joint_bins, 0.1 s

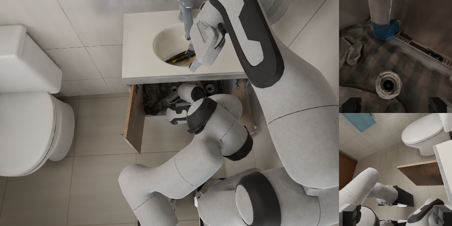R joints 25 -15 -21 -104 31 66 -24, 376 -12 664, -45 50 -74, 86 1 -51, 77. L joints -58 54 28 -124 -48 192 16, 553 -5 95, 50 24 -83, 55 -83 9, 69. Camera 29 56 1199, 33 0 -94, -5 -100 -2

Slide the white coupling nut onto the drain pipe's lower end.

128 128 128 128 128 128 128 255 125 133 132 132 126 122 126 235
